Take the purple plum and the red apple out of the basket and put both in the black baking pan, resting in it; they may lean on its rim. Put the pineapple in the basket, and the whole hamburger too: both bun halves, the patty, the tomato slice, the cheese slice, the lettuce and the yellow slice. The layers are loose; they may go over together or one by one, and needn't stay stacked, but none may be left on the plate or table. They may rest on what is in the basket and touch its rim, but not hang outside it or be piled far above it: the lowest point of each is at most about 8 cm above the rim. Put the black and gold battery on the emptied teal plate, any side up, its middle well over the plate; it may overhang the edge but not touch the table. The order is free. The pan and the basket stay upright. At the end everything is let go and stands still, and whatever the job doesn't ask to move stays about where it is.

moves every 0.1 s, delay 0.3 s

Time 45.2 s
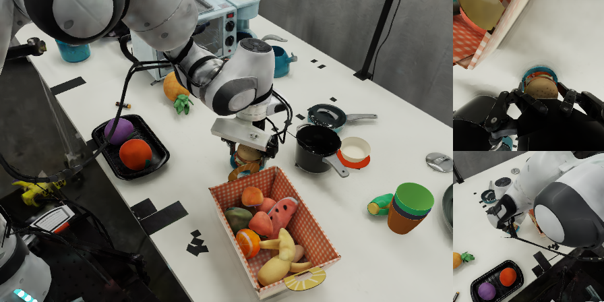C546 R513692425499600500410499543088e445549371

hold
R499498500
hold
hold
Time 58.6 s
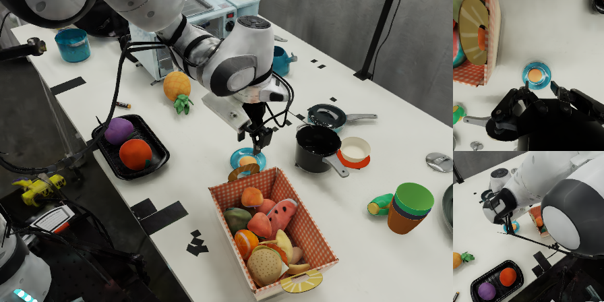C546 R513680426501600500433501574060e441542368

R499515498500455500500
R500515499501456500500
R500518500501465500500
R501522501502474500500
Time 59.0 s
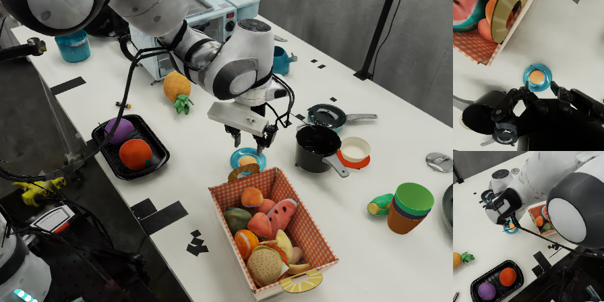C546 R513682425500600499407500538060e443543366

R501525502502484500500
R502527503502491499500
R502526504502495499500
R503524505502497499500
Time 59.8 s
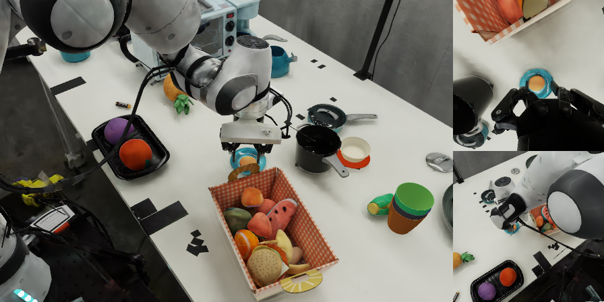C546 R511690423499600498400499507060e447547365

R507506504
R506506504
R505507503501498499460
R504506502501499499460
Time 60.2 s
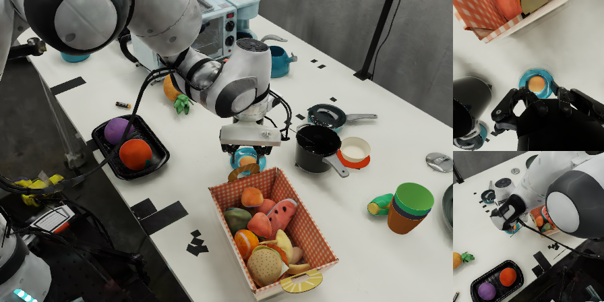C546 R512691424499600499400499507060e448548366

R503504501500499500460
R502501500500500500460
R500501499500500500460
R498501499500500500460
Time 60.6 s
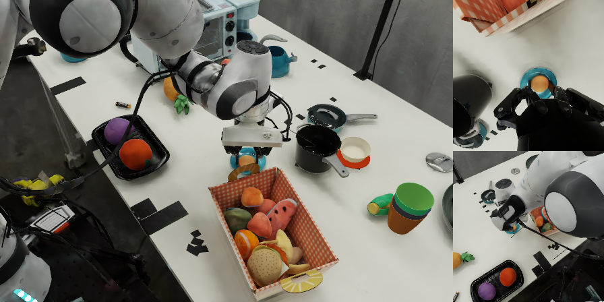C546 R513693425500600500400500505046e449549366

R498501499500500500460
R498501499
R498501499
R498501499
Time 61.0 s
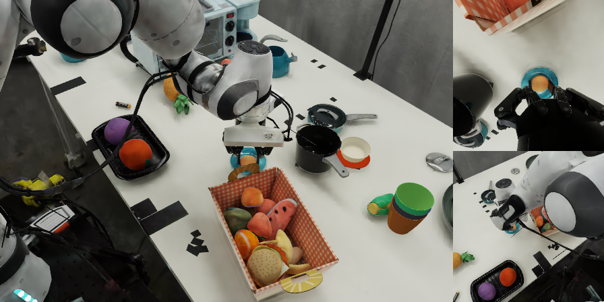C546 R513693425500600500400500505046e448548366

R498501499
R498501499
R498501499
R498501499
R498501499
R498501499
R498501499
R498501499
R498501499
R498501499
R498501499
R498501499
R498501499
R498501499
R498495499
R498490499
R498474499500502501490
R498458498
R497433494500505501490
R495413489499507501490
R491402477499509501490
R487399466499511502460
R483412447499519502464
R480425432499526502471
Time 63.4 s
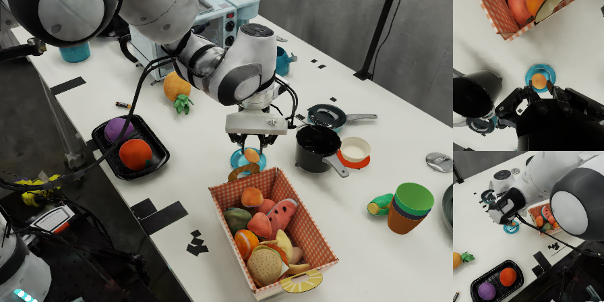C546 R516676425502600501400502510037e442541362

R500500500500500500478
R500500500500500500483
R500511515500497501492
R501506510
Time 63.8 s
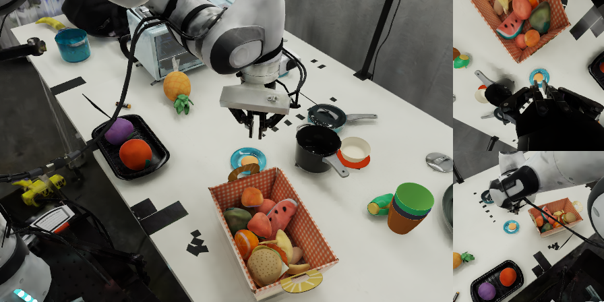C546 R517656412502600501403502525009e433531355

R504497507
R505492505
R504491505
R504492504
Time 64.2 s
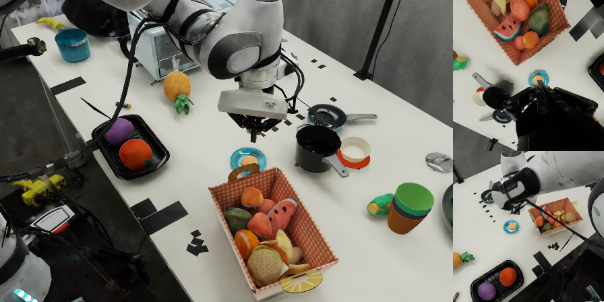C546 R515661414501600501403501523001e433531355

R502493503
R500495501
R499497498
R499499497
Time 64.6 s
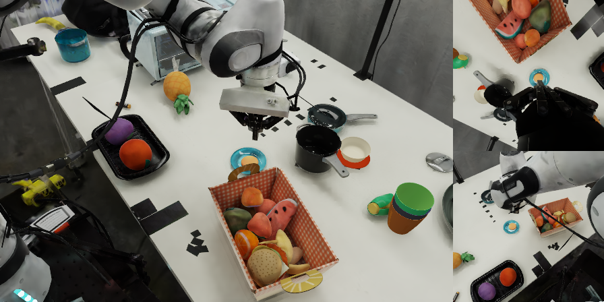C546 R517659416502600502403502522001e433531355

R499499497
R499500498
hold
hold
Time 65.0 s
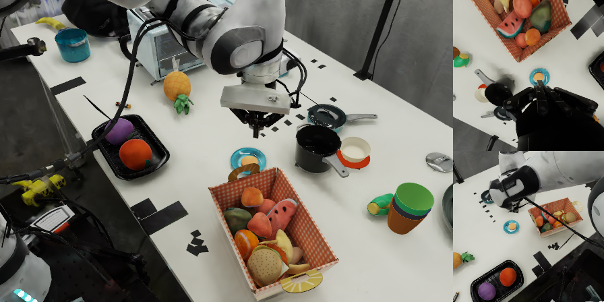C546 R517658415502600501403501522001e433531355

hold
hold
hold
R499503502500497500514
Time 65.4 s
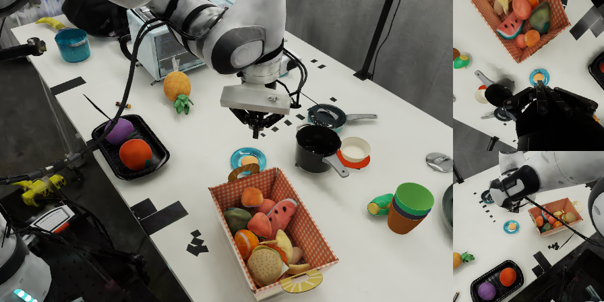C546 R517658415501600501403501523001e433531355

R499507504500494500505
R498517509500486500516
R498526514500478500508
R499538521500469500532
R502547527501463500523
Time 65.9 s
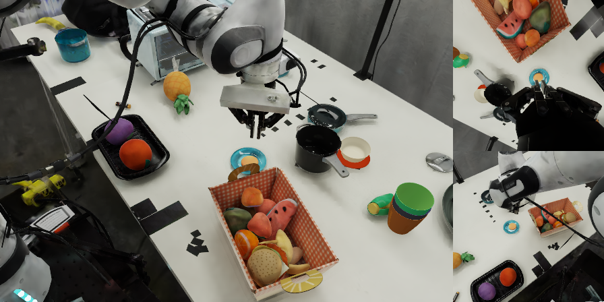C546 R516659416501600500402501519007e434532355

R503548528501463500534
R505546527502465500528
R507535522502473500523
R508525518502480500514
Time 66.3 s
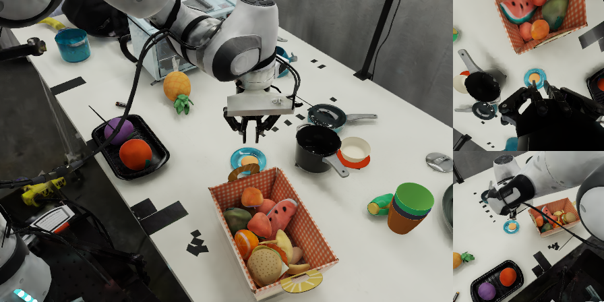C546 R513670421500600498401500487035e439536358

R508514512503488499505
R507507509503492499500
R506504506503495499500
R505503505503496499500
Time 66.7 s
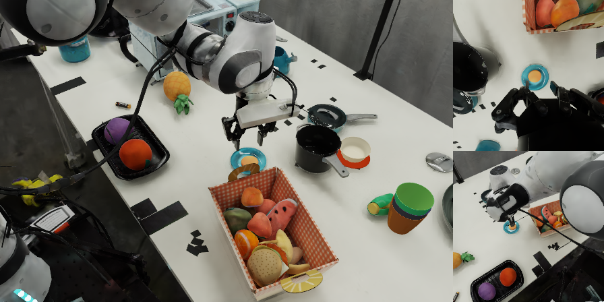C546 R513678425499600498406498466059e444542361

R504503505502497499500
R504503505502497499500
R503503504502498499500
R502503503
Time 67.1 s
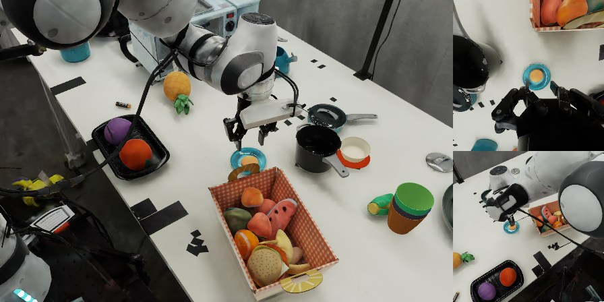C546 R514678426499600498407498464059e445543361

R501502502
hold
hold
hold
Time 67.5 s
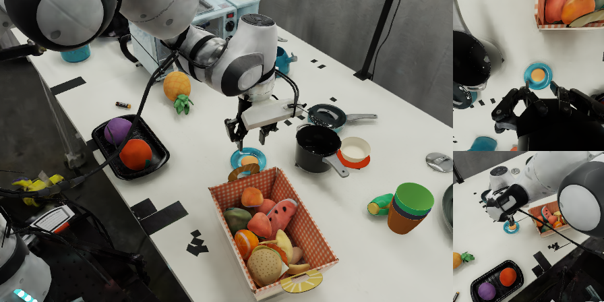C546 R515679427500600500407500462059e446543361

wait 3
R499505498500498500500
R498511497500496500500
R498523495500494500500
R497533494500493500500
R497534494500494499500
R498531494500496499500
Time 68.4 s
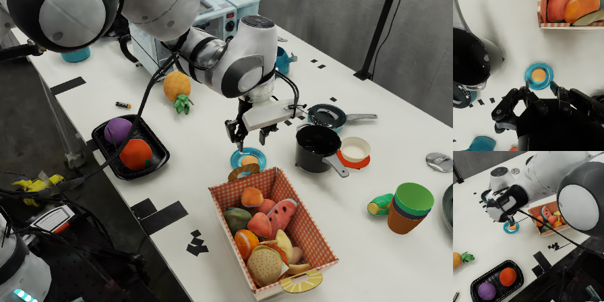C546 R515680427500600500408500460059e447544362

R499525495
R500519495
R501511496
R502506497
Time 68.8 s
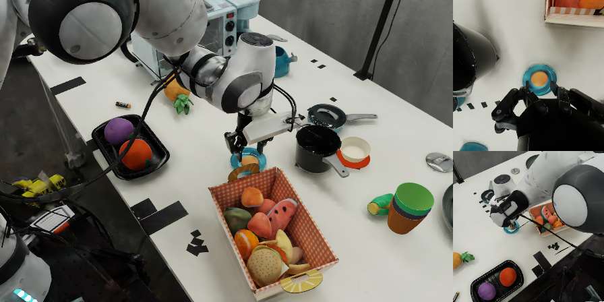C546 R514690426499600501410500456059e450548363

R502502497
R502501497
R502502497
R502502497
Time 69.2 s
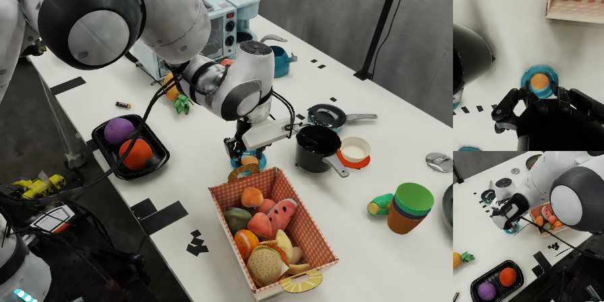C546 R513693426499600502410500456059e452550363

R502502497498500499460
R501501498499500499460
R499502499499500500460
R497503498499500500460
R497503498499501500460
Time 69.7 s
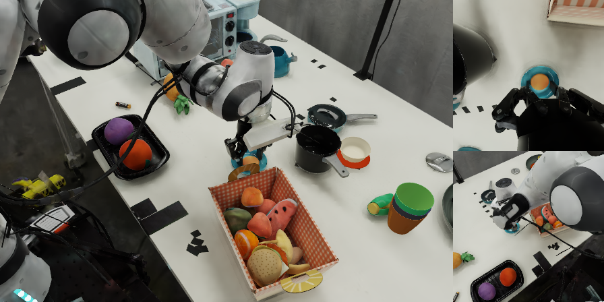C546 R515693426500600501411501455046e452550363

R497503498499501501460
R497503498
R497502498
R497502498
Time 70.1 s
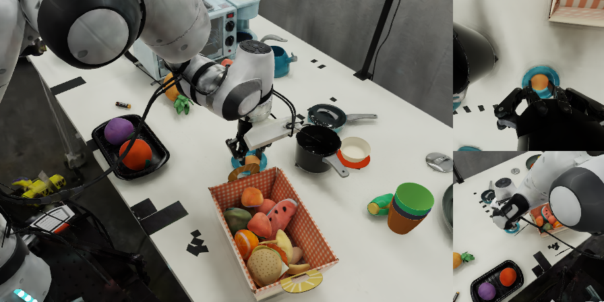C546 R515693426501600501411501454046e451550364

R497502498
R497502498
R497502498
R497502498
R497502498
R497502498
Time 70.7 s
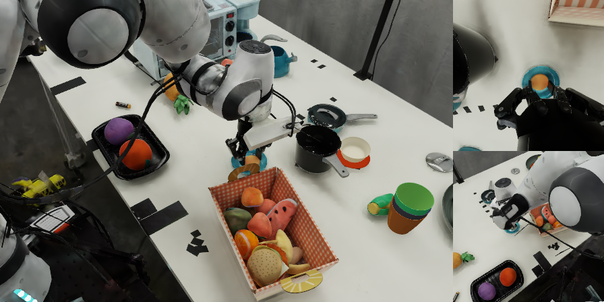C546 R515693426501600501411501455046e451550364

R497502498
R497502498
R497502498
R497502498
R497502498
R497502498
R497502498
R497502498
R497498498
R497494498
R497488498
R497482498
R498471499
R499461500
R500440498
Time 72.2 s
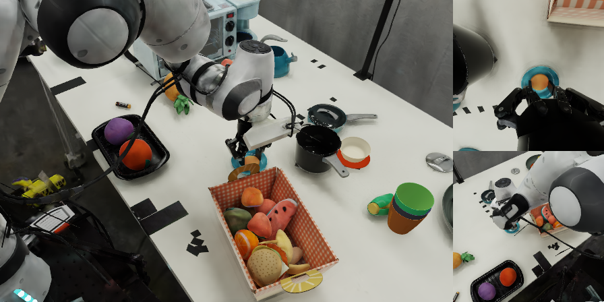C546 R514693425500600500411500455046e451549364

R499423495
R497409483
R494403471
R491411451502500500490
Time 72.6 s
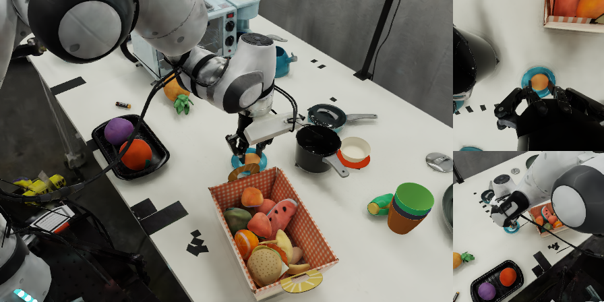C546 R515687425500600498410499456046e449546362

R488421436
R485442423501501499490
R483459415
R482475412501500499490
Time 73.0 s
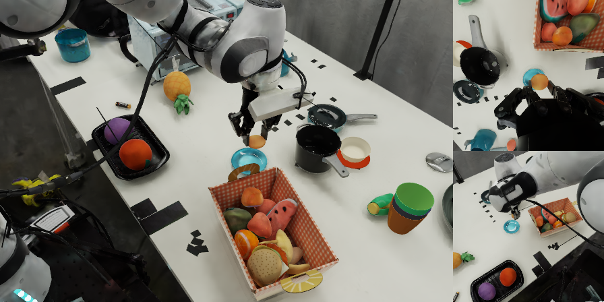C546 R516662414499600499409499458046e437534354

R483485410502500499490
R486499415502500498490
R489510420503501497490
R491525441503500496490
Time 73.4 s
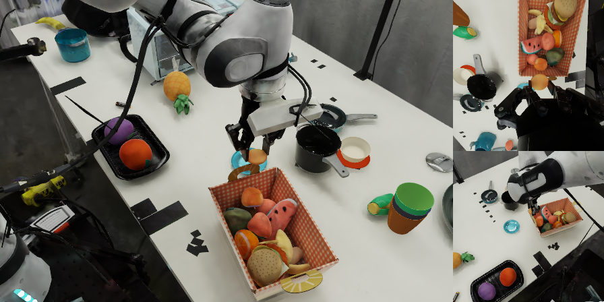C546 R514655388497600497408496460046e427526345

R494536460503499496490
R497535481503498496490
R501533495502498497490
R505525501502497497490
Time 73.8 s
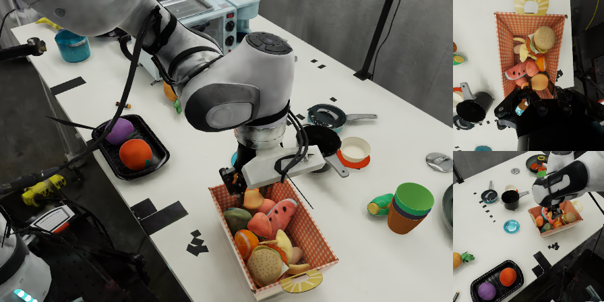C546 R511663366497600498407496463046e425524341

R508519502502497496490
R509509501501497496490
R509501500501498496490
R508497500501498497490
